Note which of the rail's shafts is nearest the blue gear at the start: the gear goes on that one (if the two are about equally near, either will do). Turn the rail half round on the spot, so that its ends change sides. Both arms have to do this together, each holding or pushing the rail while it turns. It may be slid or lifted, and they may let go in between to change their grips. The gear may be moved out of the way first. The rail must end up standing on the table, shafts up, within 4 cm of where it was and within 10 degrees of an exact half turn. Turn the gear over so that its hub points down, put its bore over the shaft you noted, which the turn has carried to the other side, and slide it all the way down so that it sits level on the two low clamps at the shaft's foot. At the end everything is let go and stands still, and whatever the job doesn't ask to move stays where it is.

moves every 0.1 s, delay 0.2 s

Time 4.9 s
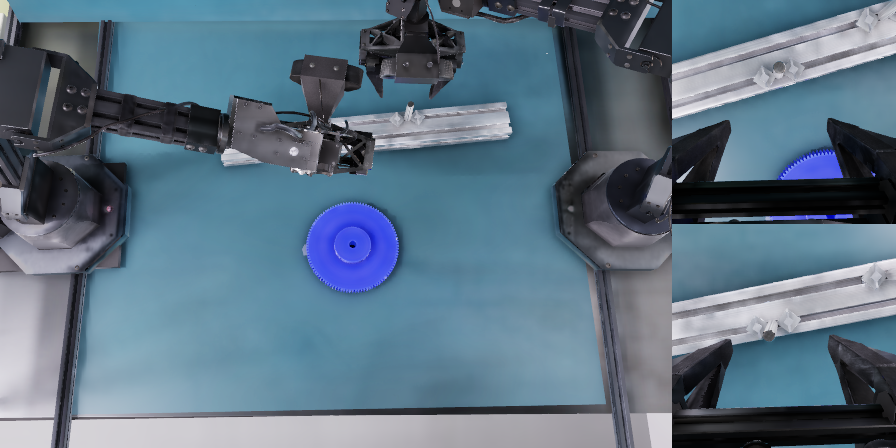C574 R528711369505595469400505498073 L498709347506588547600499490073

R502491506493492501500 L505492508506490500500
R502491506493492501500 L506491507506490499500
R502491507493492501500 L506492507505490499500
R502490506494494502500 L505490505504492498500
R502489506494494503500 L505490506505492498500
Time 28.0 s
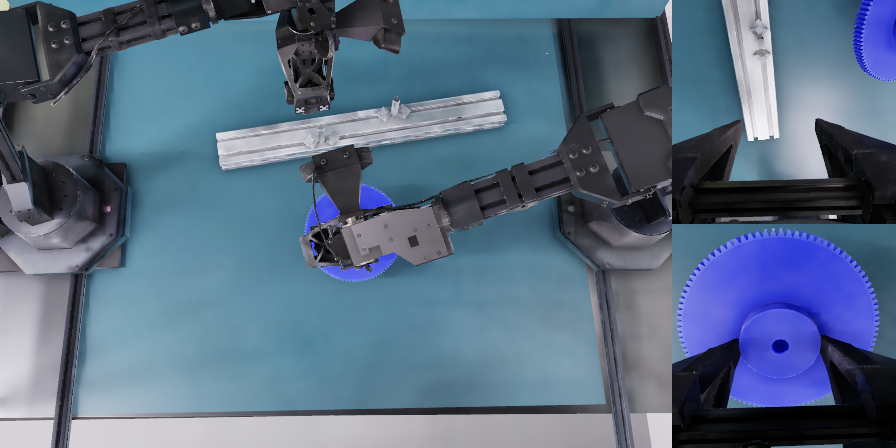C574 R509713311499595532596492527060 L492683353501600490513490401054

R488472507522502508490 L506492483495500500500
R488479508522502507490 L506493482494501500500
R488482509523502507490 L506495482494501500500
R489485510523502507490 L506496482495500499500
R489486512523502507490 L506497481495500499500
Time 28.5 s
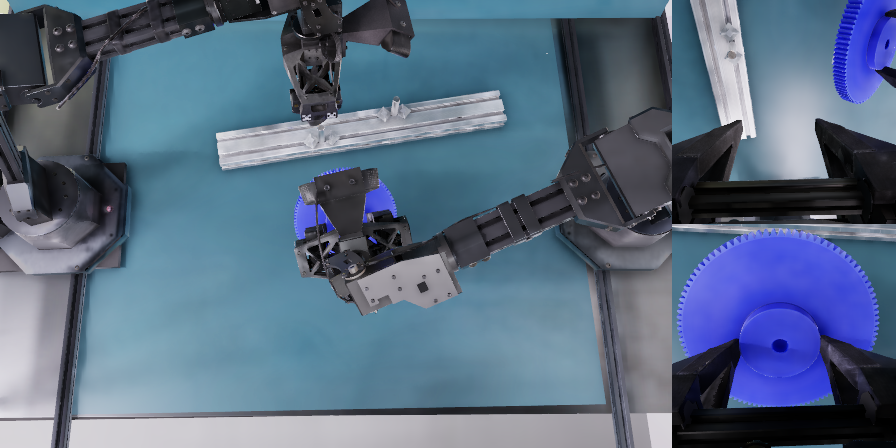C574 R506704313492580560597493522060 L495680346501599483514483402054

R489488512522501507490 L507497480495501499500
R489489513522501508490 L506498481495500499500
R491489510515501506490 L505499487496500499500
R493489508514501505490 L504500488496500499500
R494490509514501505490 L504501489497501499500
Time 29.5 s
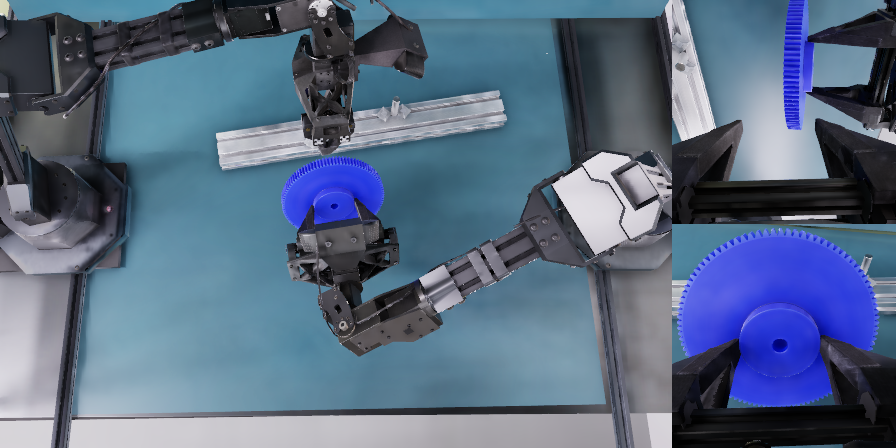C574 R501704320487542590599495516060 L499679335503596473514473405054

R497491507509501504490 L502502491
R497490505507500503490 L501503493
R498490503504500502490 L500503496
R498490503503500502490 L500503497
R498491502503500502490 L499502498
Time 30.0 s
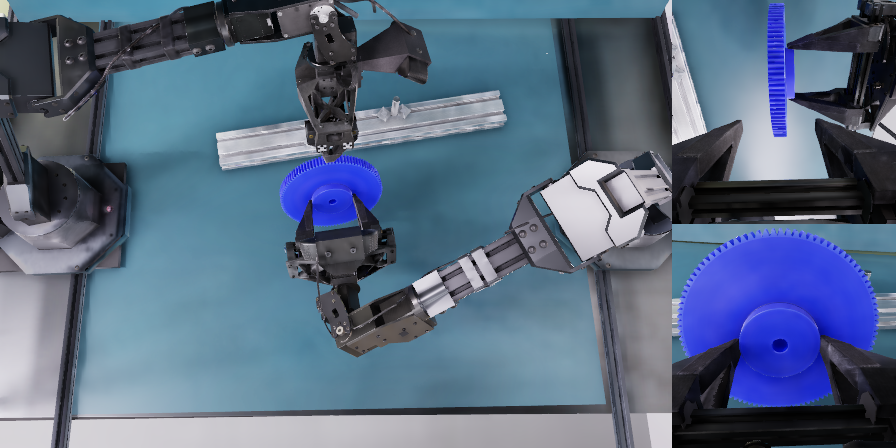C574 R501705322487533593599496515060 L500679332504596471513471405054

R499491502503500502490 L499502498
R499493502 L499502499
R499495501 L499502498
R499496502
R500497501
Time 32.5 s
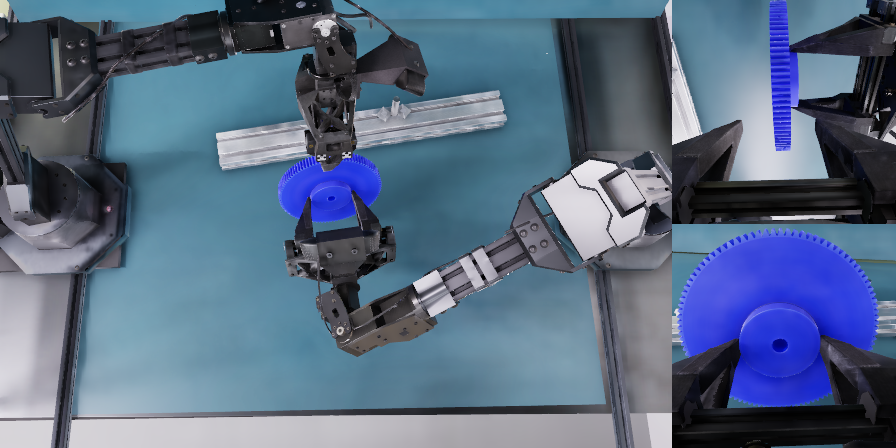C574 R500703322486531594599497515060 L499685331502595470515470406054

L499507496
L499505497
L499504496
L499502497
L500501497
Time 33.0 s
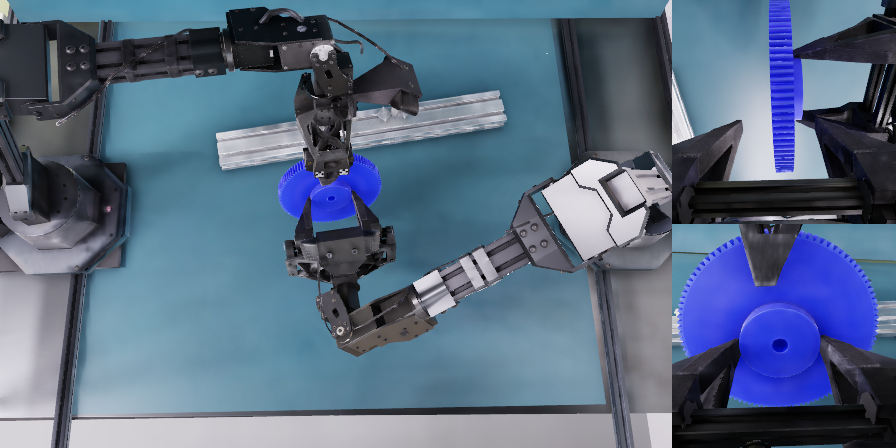C574 R500703322486531594599497515060 L498693329502595470515470406054

L500501497
L500501497
L499500498
L500499498
L500498498500500499485
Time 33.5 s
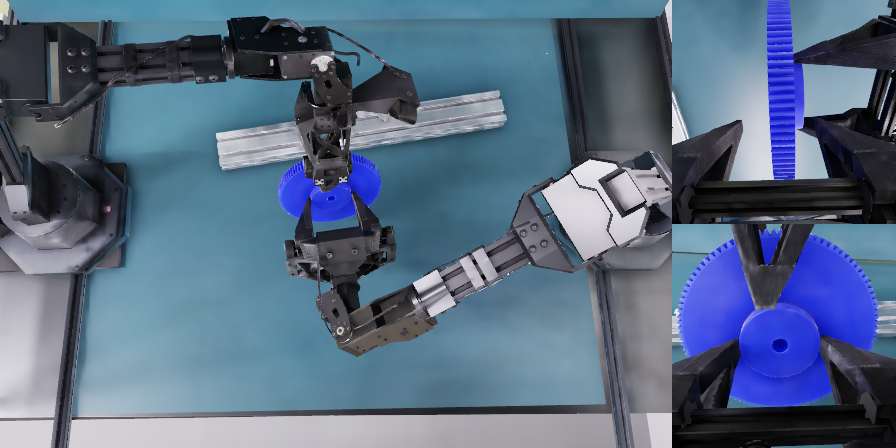C574 R500703322486531594599497515060 L498695328502595470515470406054

L500497499500500499485
L500496499500500499491
L500496499
L499497499
L500496499
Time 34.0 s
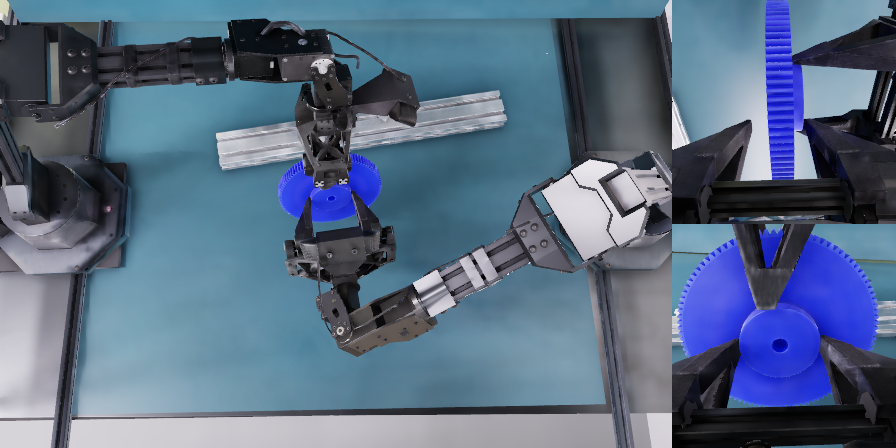C574 R500703322486531594599497515060 L498696327503595470514470406040

L499496500
L500497500500500499460
L500499500500501499460
L500500500500500500474
L500500501500500500486
L500500501500500500486
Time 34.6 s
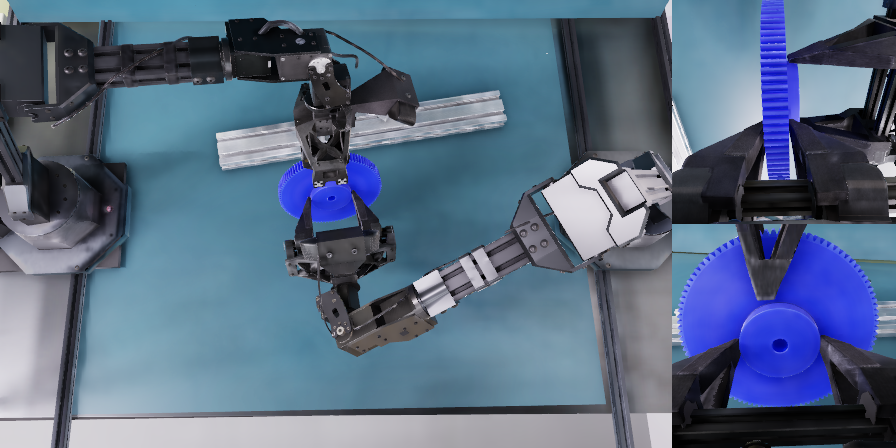C574 R500703323486531594599497515060 L498695327504595470514470406014

L500500501500500500486
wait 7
R500500500500500500514
R500501500499500500514
R500500500500500500512
R501504499
R500504500
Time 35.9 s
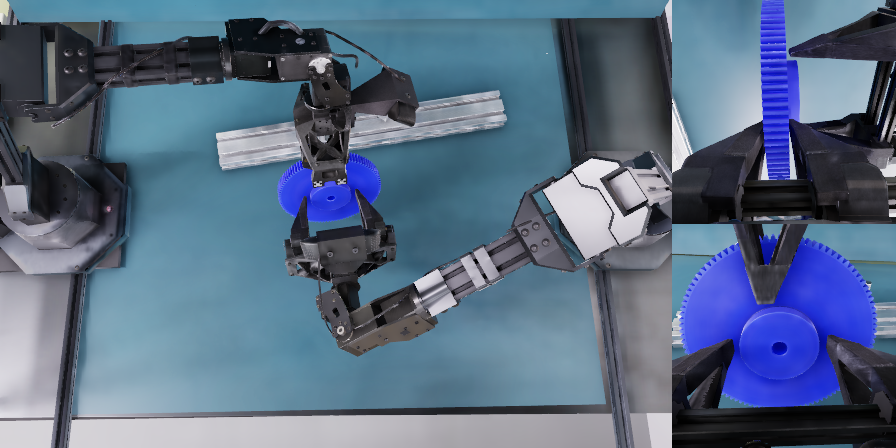C574 R500702323486531594599498515072 L498695327503595470514470406014

R500504500
R500504500
R502499485
R503496471
R502496470
R500498464 L501499500501500500490
R499497461 L501498500502500500490
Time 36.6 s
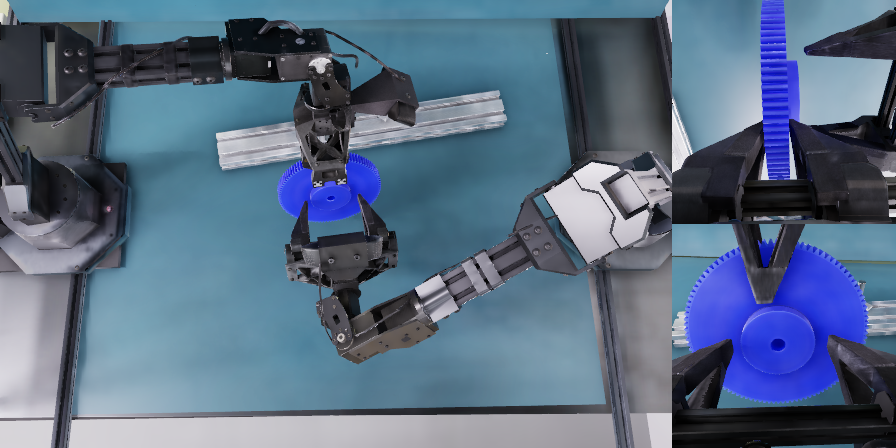C574 R501700319487531594599498514072 L498695327503595470514470406014

R499497459 L501498500503500500490
R498498456 L504492501510501501490
R497498456 L508486502516502501490
R497500469 L507488500513502501490
R496500470 L509492503515502502490
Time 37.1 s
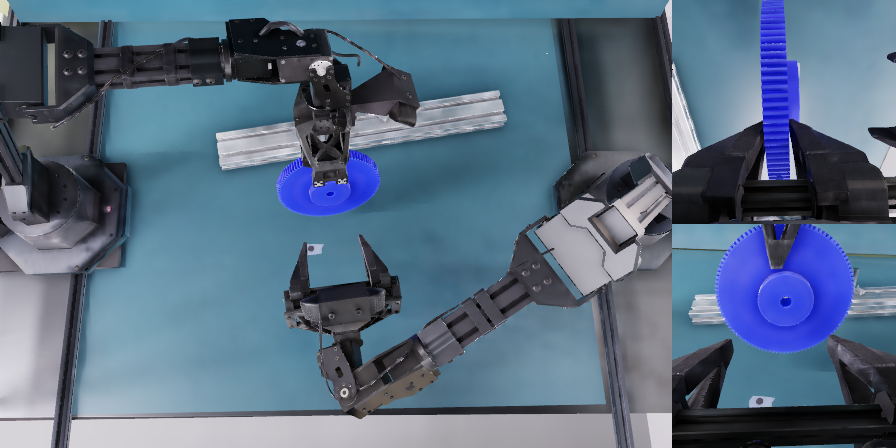C574 R501697300487531594599497515072 L499692329502598480514480403014

R495500468 L512494508519502503490
R496501476 L514494512522502503490
R499501486 L515495512523502502490
R499502494 L516497514524502502490
R499502498 L517498517524502502490
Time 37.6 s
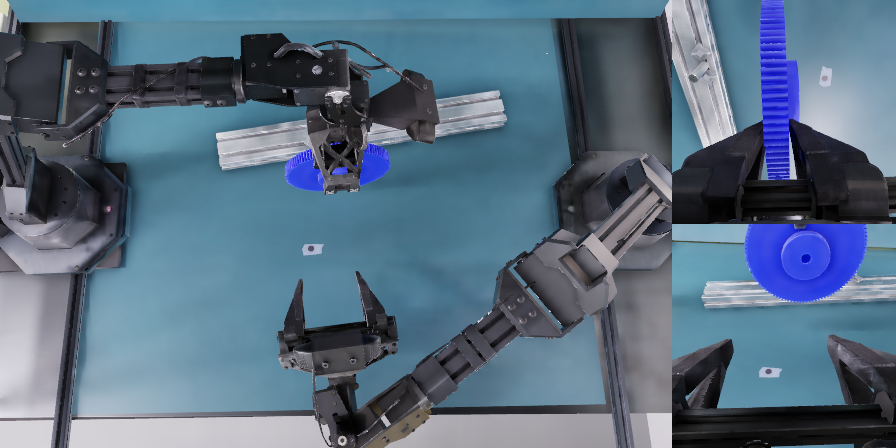C574 R500696290487531594599497515072 L503688331499600506511506401014

R499503498 L518500519524502502490
R499503498 L518501520524501502490
L519504521525501502490
L519505521525501501490
L519506522525501500490
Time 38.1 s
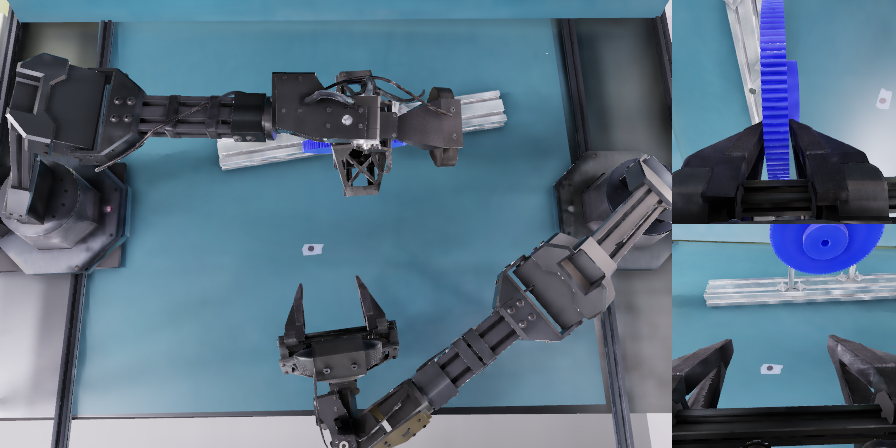C574 R499696289486530594599498515072 L508687338496593535507536407014

L518506522525501500490
L519507523526501500490
L519508522526502500490
L518510521526502499490
L518510521526502499490
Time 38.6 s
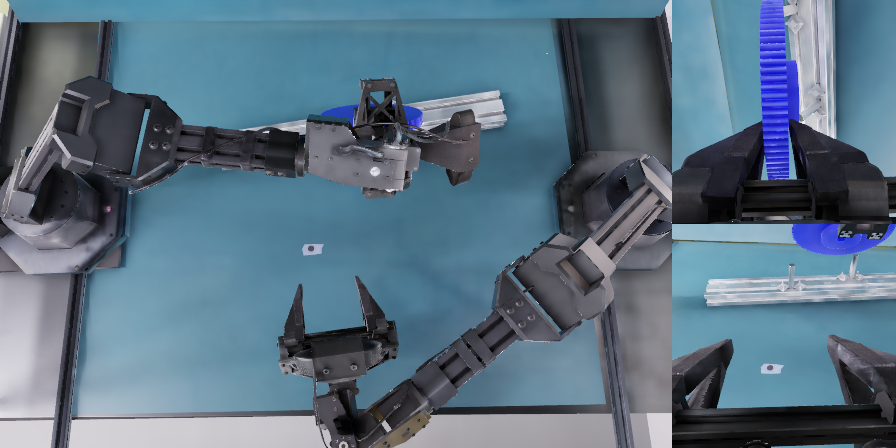C574 R499696289486530594599498515072 L515691347495576565503565424014

L516512519526502500490
L514514518526502500490
L512515517527502500490
L512516515527503500490
L510516513527503500490
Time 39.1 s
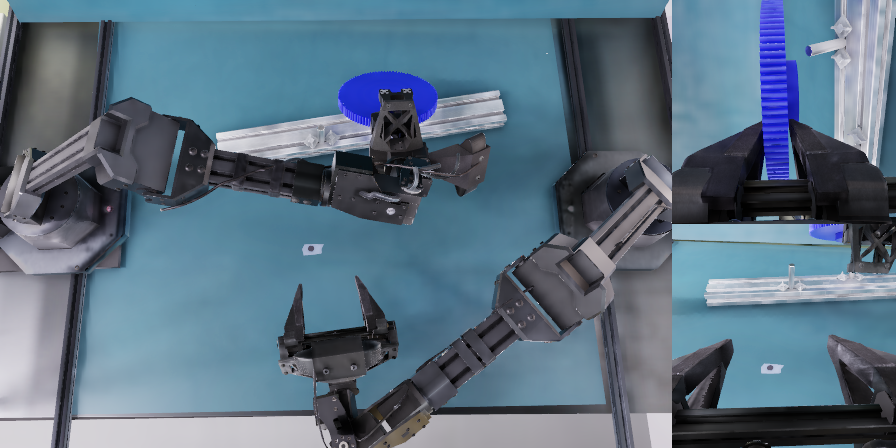C574 R499696289486530594599498515072 L522698356496548588501588452014

L508514509524503500490
L506509505519503500490
L505506503517502500490
L504505501516502499490
L503504501514502499490
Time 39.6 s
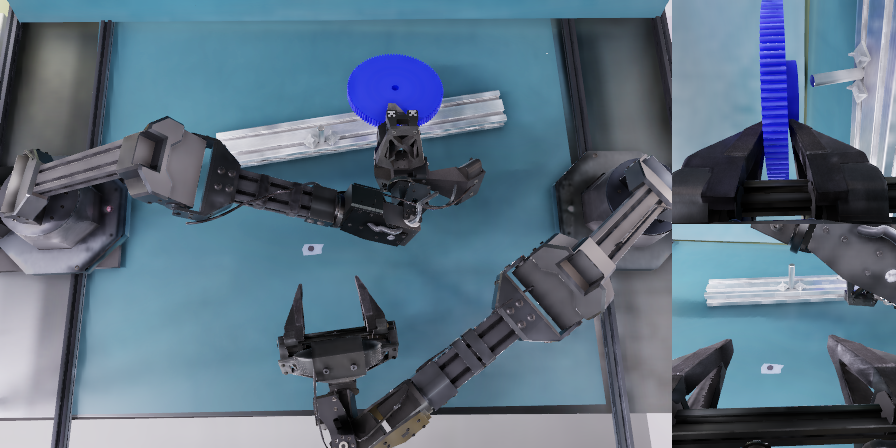C574 R499696289486530594599498515072 L525706360499522597499597478014

L503502500513502499490
L502502499512502499490
L502503499512501499490
L502502498512502499490
L502501498510502499490
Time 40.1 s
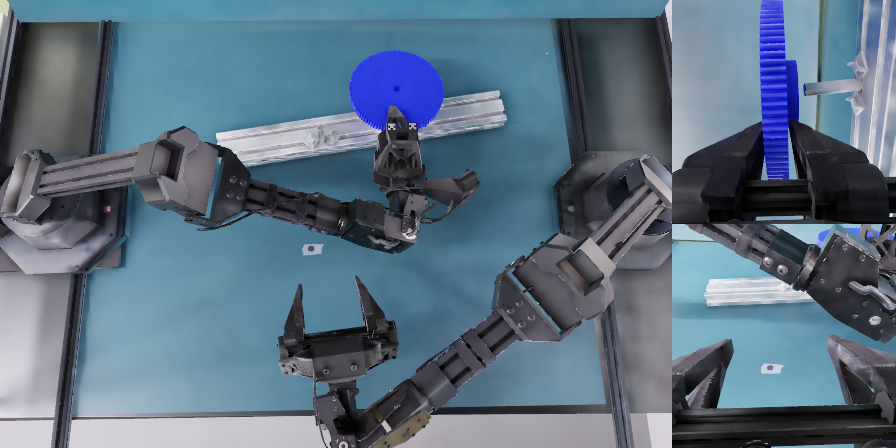C574 R499696289486530594599498515072 L525709361500509600498600491014

L502496498508502498490
L502495497506501498490
L501496497505501499490
L501495497505501499490
L502495496504501499490
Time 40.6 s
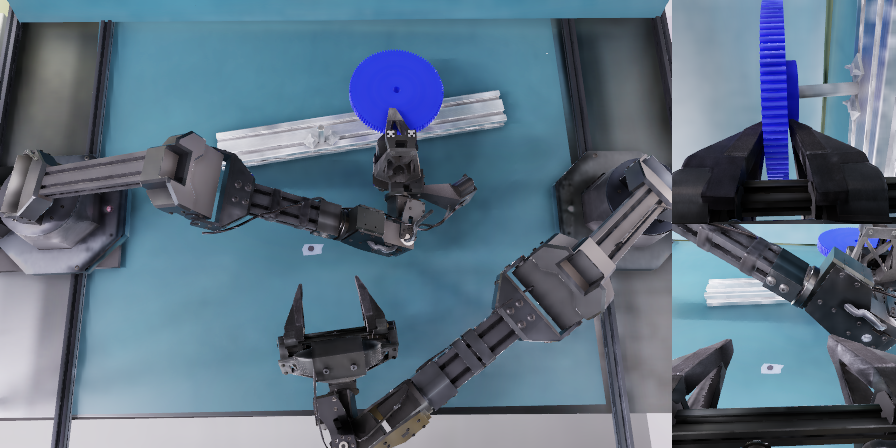C574 R499696289486530594599498515072 L525711361500504600498600496014

L502496497503501499490
L501497499
L501497500
hold
hold
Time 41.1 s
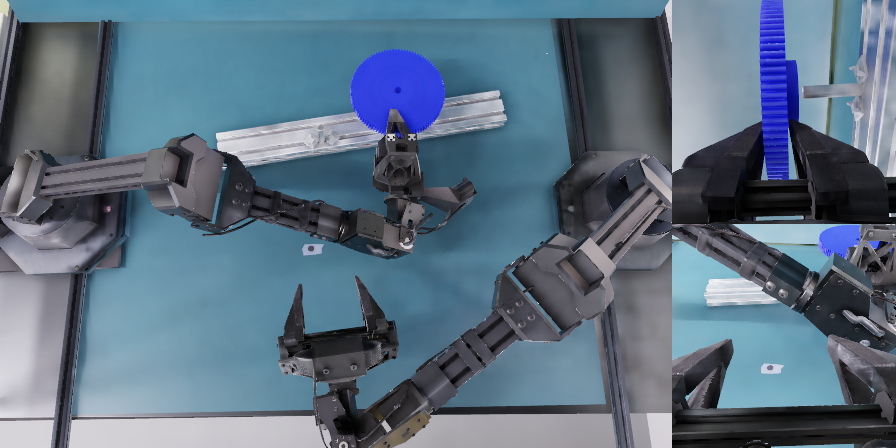C574 R499696289486530594599498515072 L526710360501501600498600499014

hold
hold
L501501501
L502502502
L502503502
L502502502
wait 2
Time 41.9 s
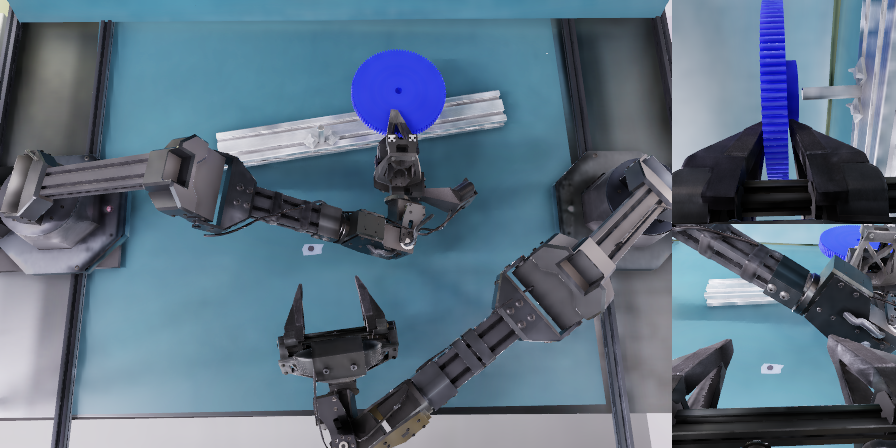C574 R499696289486530594599498515072 L526710360501500600499600500014

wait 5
L499500502
L499500503
L499500502
hold
hold
hold
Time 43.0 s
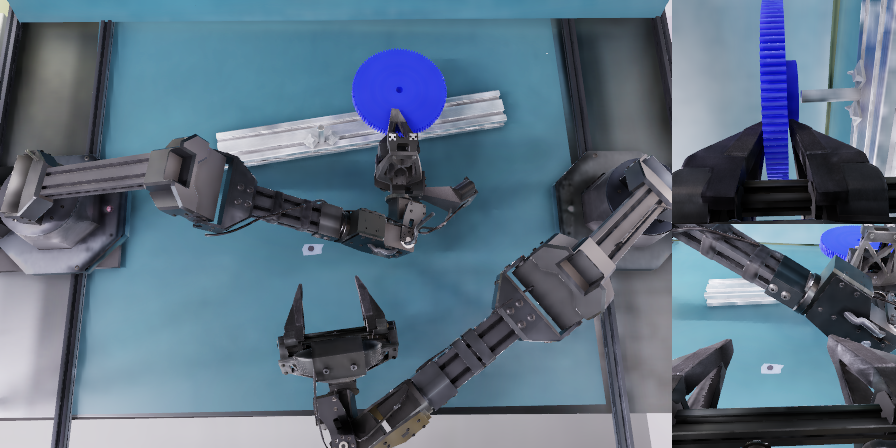C574 R499696289486530594599498515072 L526710361501500600499600500014

hold
hold
hold
hold
hold
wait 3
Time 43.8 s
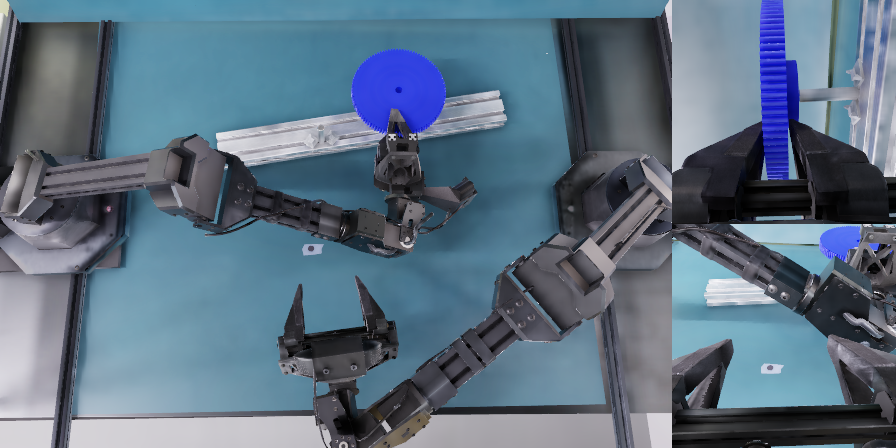C574 R499696289486530594599498515072 L526711361502500600498600500014

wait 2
L500501500
L500504499
L500507500
L500509500
L500512499
L500514500
L500514500
L500515499
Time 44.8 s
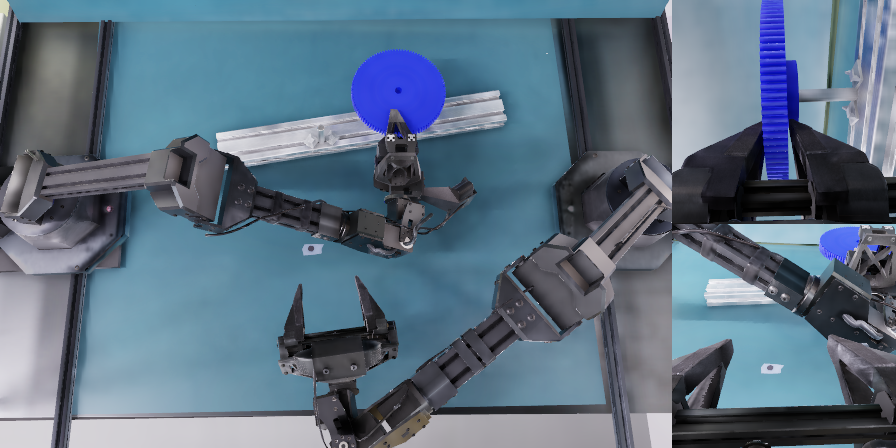C574 R499696289486530594599498515072 L526711361502499600500600501014

L500514500
L500514500
L500514500
L500514500
L500500500500500500490
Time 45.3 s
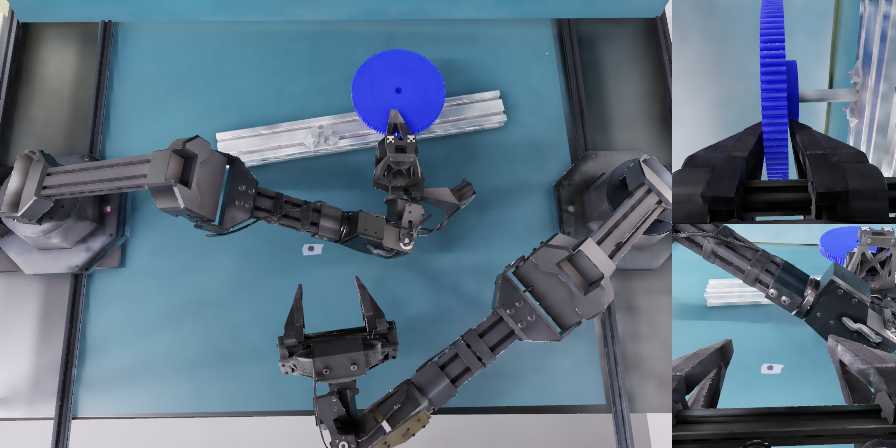C574 R499696289486530594599498515072 L526711361502498600500600502014

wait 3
L500499500
L500498500
L500496500
L500496500
L500495500
L500496500
L500496500
L500496500
L500496499
L500496500
L500497500
L500497500
L500497500
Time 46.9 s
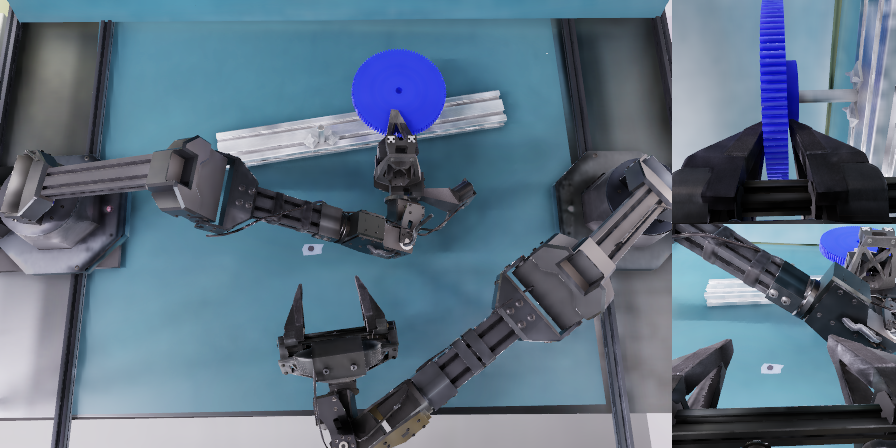C574 R499696289486530594599498515072 L526711361502498600500600502014

L500497500
L500497500
L500497500
L500498500
L500498500
L500498500
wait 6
L500500499
L500500498
hold
hold
hold
hold
L501499498
hold
hold
hold
L501500498
L501500498
L501500498
L501501498
L501502499
L501502500
L500503500
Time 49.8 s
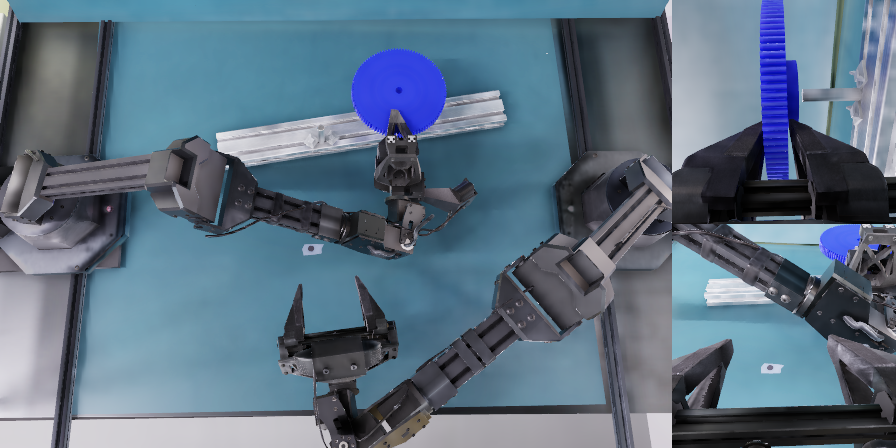C574 R499696289486530594599498515072 L526710360501498600501600502014

L500502500
L500503500
L500503499
L500502500
L500502500
L500503500
L500503500
L500503500
L500503499
L500502500
L500503500
hold
L500502500
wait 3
L499502500
L499502500
L499504500
L499506500
L499508500
L499509500
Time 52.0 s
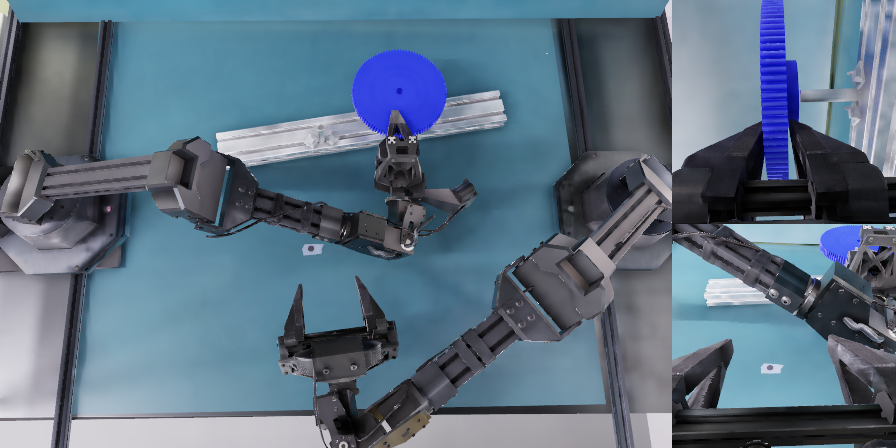C574 R499696289486530594599498515072 L526711360501498600500600502014

L500508500
L500509500
L500507500
L500505500
L500503501
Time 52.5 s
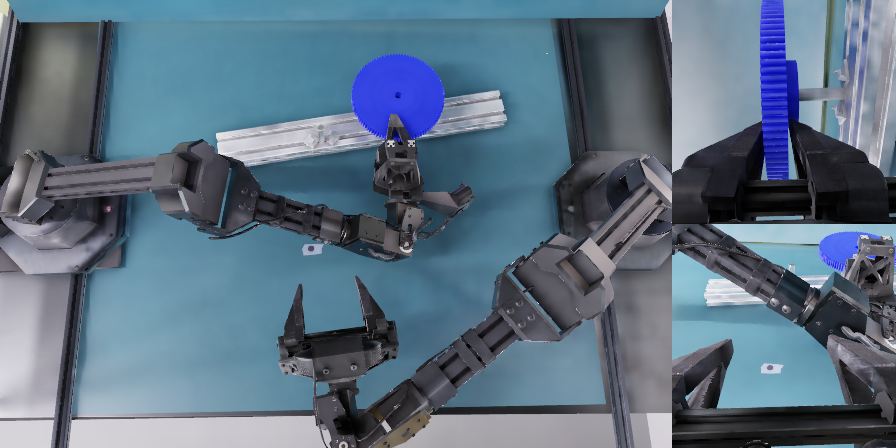C574 R499696289486530594599498515072 L526714360502498600499600502014

hold
hold
hold
hold
hold
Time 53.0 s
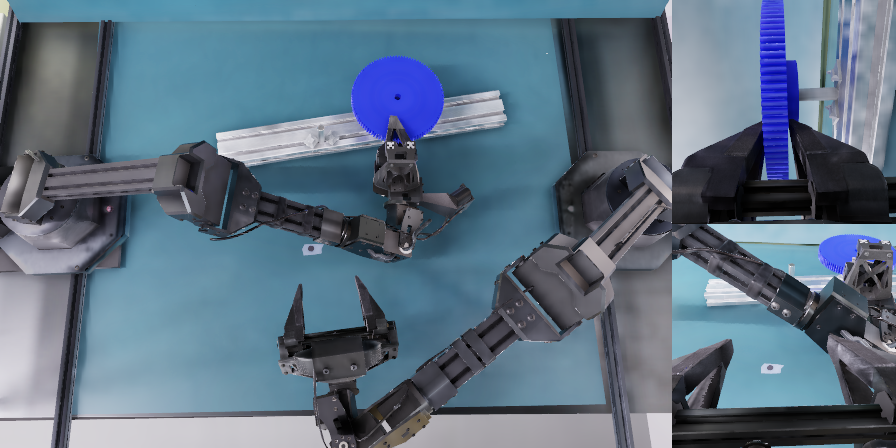C574 R499696289486530594599498515072 L526715360502498600499600502014

hold
L500500501499500500514
L500500500499500500512
L500500501498500500525
L499501500497500500517
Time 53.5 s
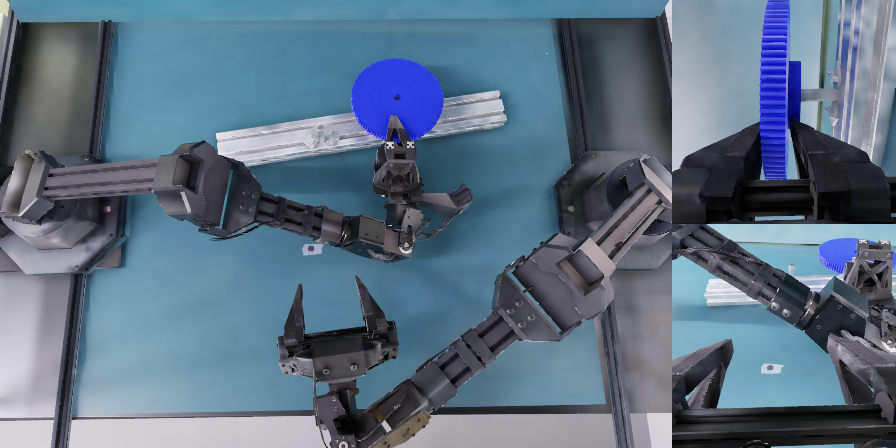C574 R499696289486530594599498515072 L526715360502499600500600501025

L499500500497499500525
L499499501498499500517
L500498500498500500521
L499499500498500500514
L499498500498500500510
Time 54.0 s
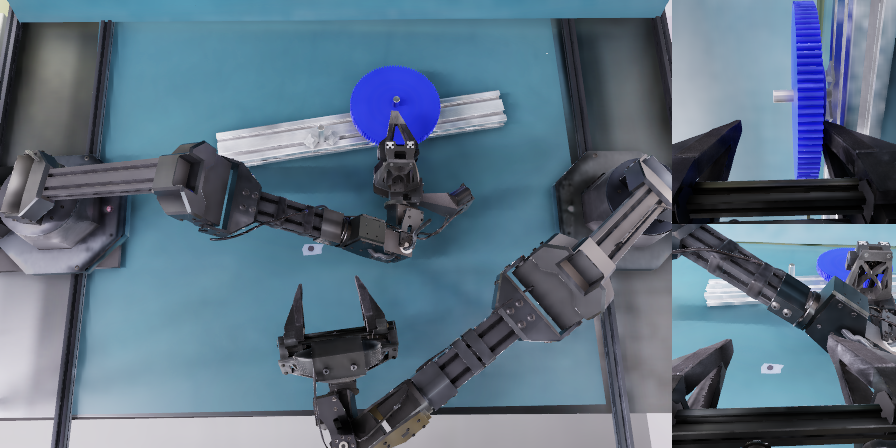C574 R499696289486530594599498515072 L526717360502501600500600499062

L499497500
L499497494
L499497489
L499497474
L499497462
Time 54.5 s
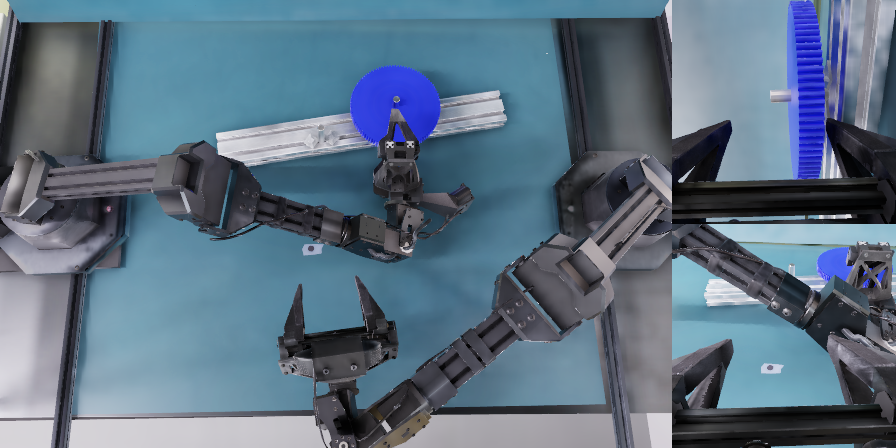C574 R499696289486530594599498515072 L526717360501502600500600498071

L500499467
L500503480
L499506494
L498508502
L498509503
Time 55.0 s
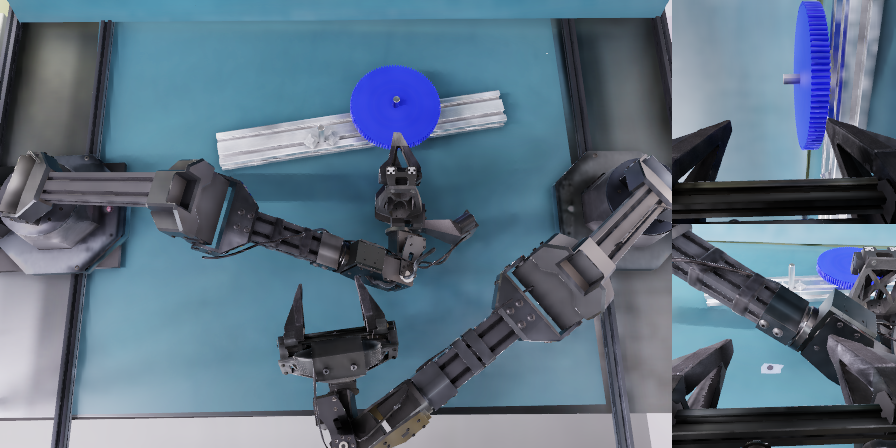C574 R499696289486530594599498515072 L527714348503503600503600497071

L498509503
L498509503
L499507502
L499504502
L500502501
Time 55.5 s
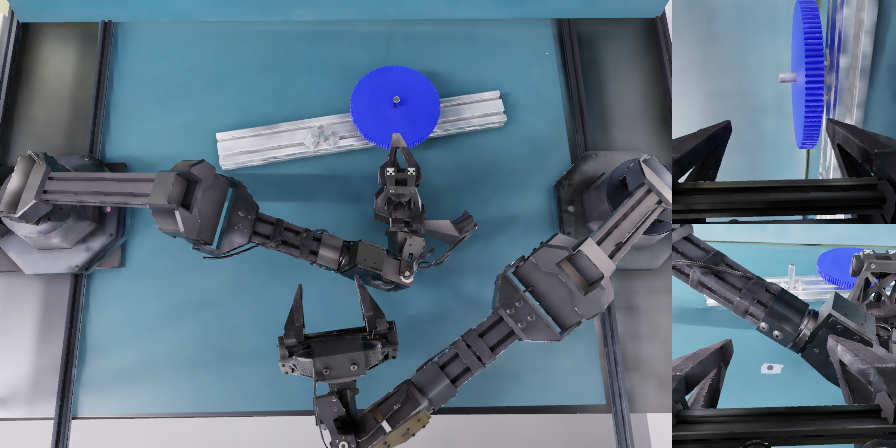C574 R499696289486530594599498515072 L526715349502503600501600497071

hold
hold
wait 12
R500495497500499500500 L500498496
R500490494500497501500 L500496492
R499484489500495502500 L500494486
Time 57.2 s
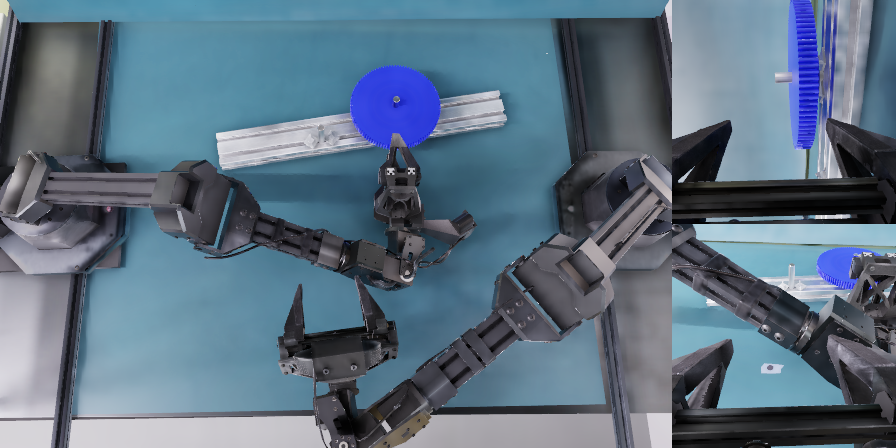C574 R499696289486530594599497515072 L526716349502503600500600497071

R499479486500493502500 L500494482
R500476486499494503500 L500494481
R500476488498495504500 L500496484
R500478491498496503500 L500497488
R499480493499496503500 L500497490
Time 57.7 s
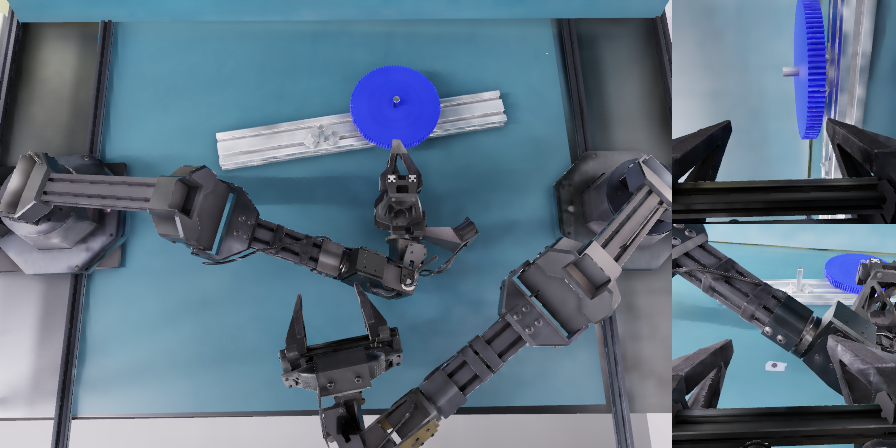C574 R499693285480530593598497522072 L526713344501503600500600497071

R500481493499496503500 L500497490
R500481493499496503500 L500498490
R500481493498496503500 L500497490
R500482494499497503500 L500497490
R500485495499498502500 L500500493
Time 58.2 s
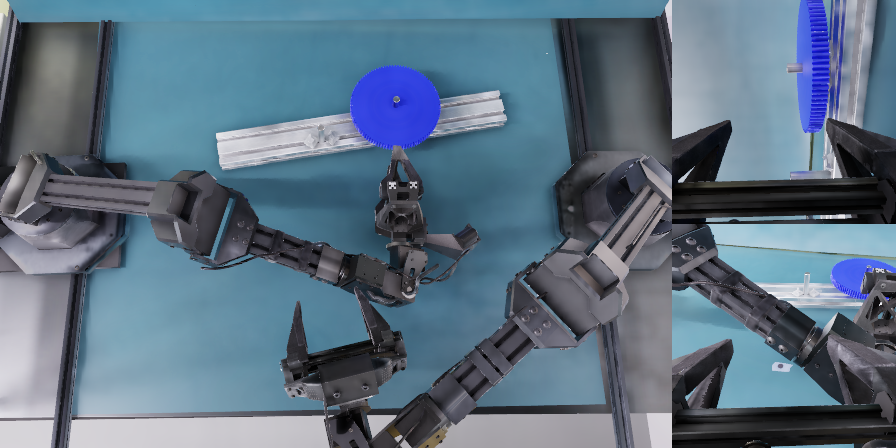C574 R499690283477530593597498525072 L526712342501503600500600497071

R501488497499499502500 L500500494
R501491498 L501500495
R501491498 L501500496
R501491498 L500499496
R501491498 L500499496
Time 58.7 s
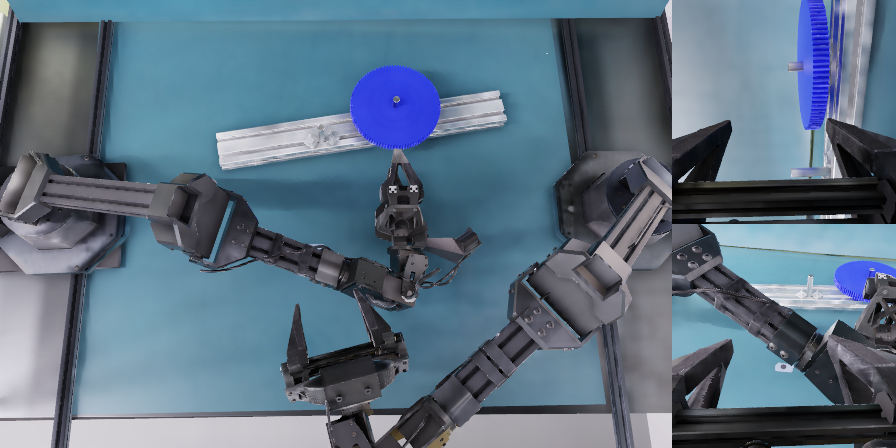C574 R499688282475530592596498526072 L526712341501503600500600497071

R500492499 L500500497
R500493498 L500500497
R500496499
hold
hold
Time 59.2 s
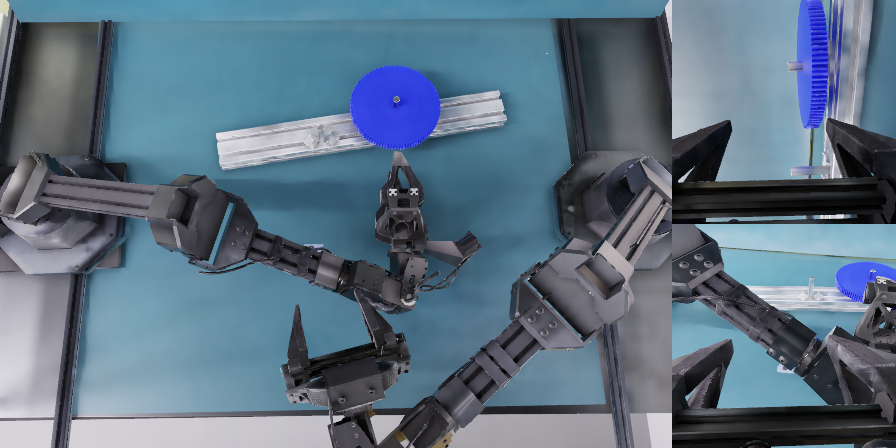C574 R499686282474530592596500527072 L526712340502503600500600497071

hold
hold
hold
hold
hold
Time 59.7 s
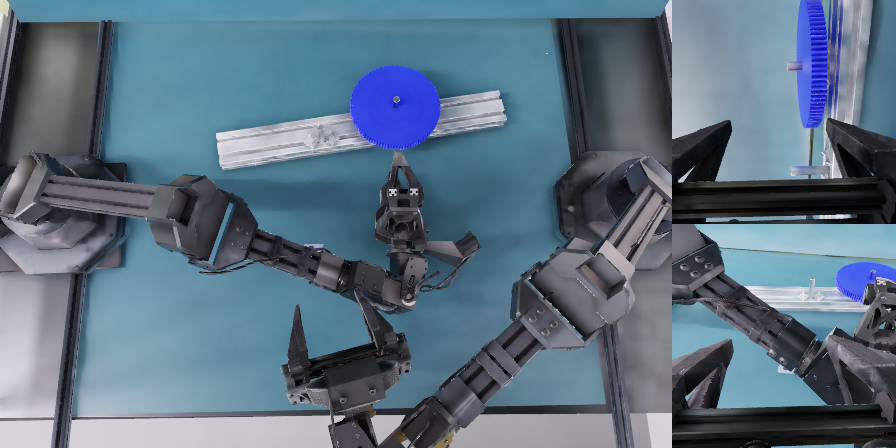C574 R499685282474530592596500527072 L526712340502503600500600497071

hold
hold
hold
hold
hold
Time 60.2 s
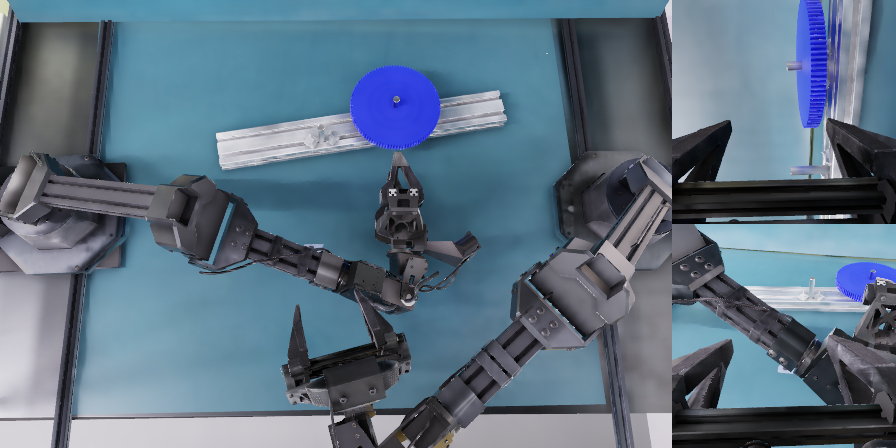C574 R499685282474530592596500527072 L526712340502503600500600497071

hold
hold
hold
hold
hold
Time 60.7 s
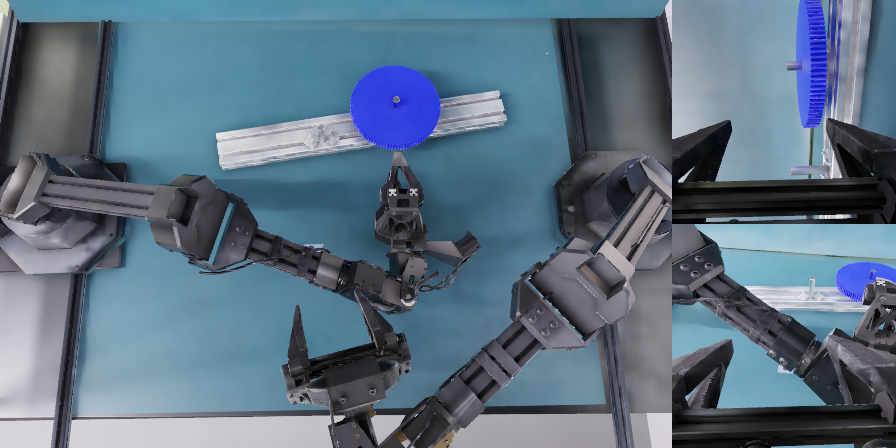C574 R499685282474530592596500527072 L526712340502503600500600497071

done
